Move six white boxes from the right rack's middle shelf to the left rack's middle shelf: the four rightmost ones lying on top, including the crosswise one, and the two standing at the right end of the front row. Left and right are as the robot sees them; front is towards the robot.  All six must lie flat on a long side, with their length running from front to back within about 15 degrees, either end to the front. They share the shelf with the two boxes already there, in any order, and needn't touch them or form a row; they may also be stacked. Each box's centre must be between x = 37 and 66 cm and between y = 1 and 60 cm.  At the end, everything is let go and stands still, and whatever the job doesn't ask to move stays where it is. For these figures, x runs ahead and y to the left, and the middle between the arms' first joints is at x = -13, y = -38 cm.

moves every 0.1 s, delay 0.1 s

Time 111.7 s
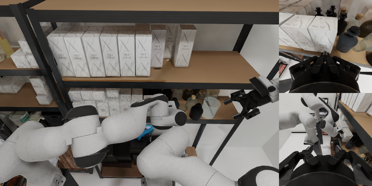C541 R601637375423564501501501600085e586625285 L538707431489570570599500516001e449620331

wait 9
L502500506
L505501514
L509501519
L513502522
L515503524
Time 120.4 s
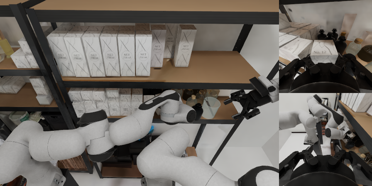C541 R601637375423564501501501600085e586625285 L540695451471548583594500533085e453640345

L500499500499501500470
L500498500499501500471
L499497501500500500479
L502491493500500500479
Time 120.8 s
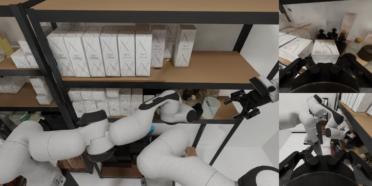C541 R601637375423564501501501600085e586625285 L540695451471548583595500532076e453640345

L505485485500500500479
L510478466496502500490
L513471450492503500490
L509459437480507500490
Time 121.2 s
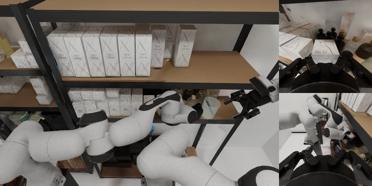C541 R601637375423564501501501600085e586625285 L544693445474550582595501530076e453637342

L502451430469510500490
L494444426457516500490
L488440424449521499490
L477440422445525498490
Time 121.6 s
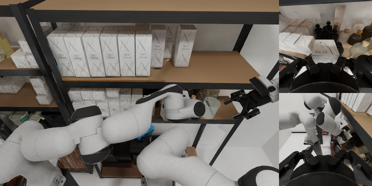C541 R601637375423564501501501600085e586625285 L548679426484575565599509513076e448620338

L470442420443528497490
L453448423448527497490
L440453427454526496490
L424463436464521498490
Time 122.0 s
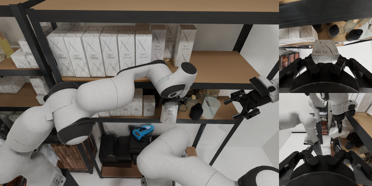C541 R601637375423564501501501600085e586625285 L540661408498598519598505483076e433595341

L412471439471517499490
L403478444479513501490
L398483447484510502490
L394486453489508503490
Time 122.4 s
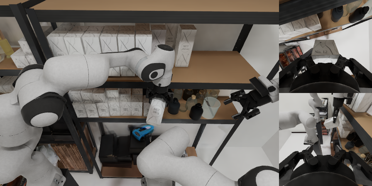C541 R601637375423564501501501600085e586625285 L520654399499600498596500471076e416580343

L391488458495507504490
L389490463499505504490
L390492466501503503490
L390493470503498502490
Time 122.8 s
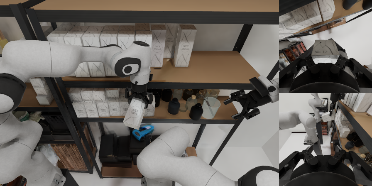C541 R601637375423564501501501600085e586625285 L492650394495599490595501467076e390569343

L390494474504495501490
L390495479506490501490
L391496483507487500490
L392497488508482500490
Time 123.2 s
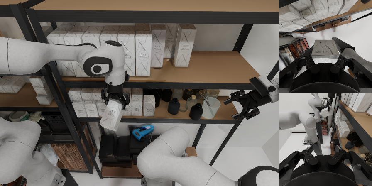C541 R601637375423564501501501600085e586625285 L463649391494599490597504475076e362568342

L393499491509479499490
L394501495510474499490
L395503498510470499490
L397505501510466499490
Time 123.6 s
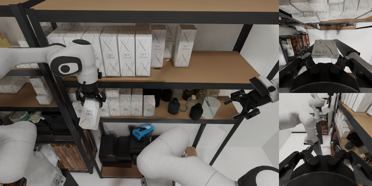C541 R601637375423564501501501600085e586625285 L429648392497599490600503503076e336576328

L398506504511462500490
L400508507511458500490
L402509509511455500490
L403511512510451500490
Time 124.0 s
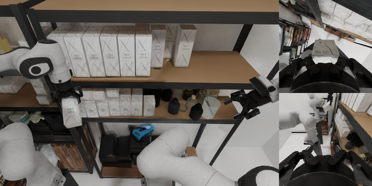C541 R601637375423564501501501600085e586625285 L400649397503600495590500545076e326587306

L404512514508449500490
L405514517507448500490
L408514520506448500490
L410515522506449500490
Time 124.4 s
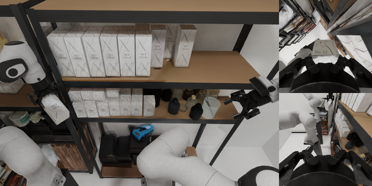C541 R601637375423564501501501600085e586625285 L374651402508600500559496581076e332593289

L411515524504450501490
L411516526502451501490
L410515529500452502490
L408514532498454503490
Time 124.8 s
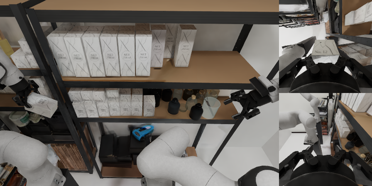C541 R601637375423564501501501600085e586625285 L345655410514598511503489599076e344589285

L407513534497456503490
L407514535496458503490
L409514536496459501490
L413514537496461500490
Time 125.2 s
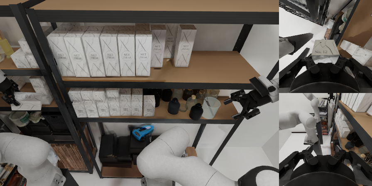C541 R601637375423564501501501600085e586625285 L317659418511598516457490590076e350579298

L414514539495462499490
L415515540495464500490
L416516544495466500490
L418518548495467500490
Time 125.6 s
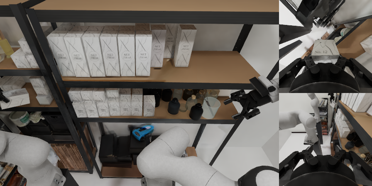C541 R601637375423564501501501600085e586625285 L290664427510597520424495565076e353571324

L421520549495468501490
L443516539493479504490
L447528541494475503490
L453539545498469497490
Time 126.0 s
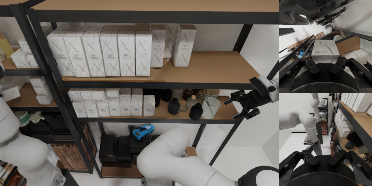C541 R601637375423564501501501600085e586625285 L270667438506597524409495540076e358570354

L487550541507469494490
L520559533511472493490
L553554526514480494490
L575545521515486494490
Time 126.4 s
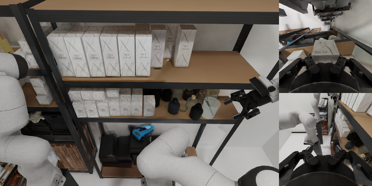C541 R601637375423564501501501600085e586625285 L263680450499595532401495510076e361579376

L580536518514490494490
L578529518514492495490
L563523520511494496490
L548520522507495497490
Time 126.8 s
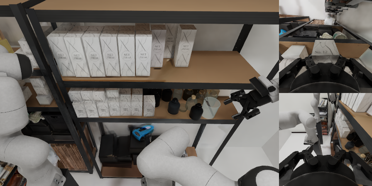C541 R601637375423564501501501600085e586625285 L279694457495590544400497495076e365578376

L534517522504497497490
L523516521502498498490
L516517518
L511518516
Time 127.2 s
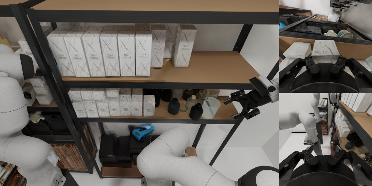C541 R601637375423564501501501600085e586625285 L288699462495588548401500489076e367579378

L508518515
L507517514
L507512512
L508507510
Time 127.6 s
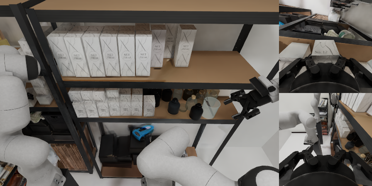C541 R601637375423564501501501600085e586625285 L288704464494588547401500488076e368582382

L509503509
L510503507
L511503507
L511503506
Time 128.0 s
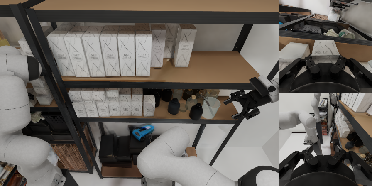C541 R601637375423564501501501600085e586625285 L288704465494588548401499489076e368583383

L510503504
L509503502
L508503502
L508503501
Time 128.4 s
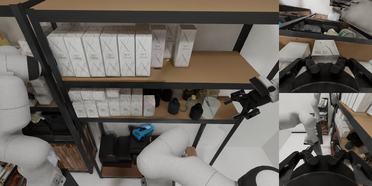C541 R601637375423564501501501600085e586625285 L288704466494588548401499489076e368583384

L508502501500500499514
L508502501500500499509
L508501500500500499509
L507500499500500499505
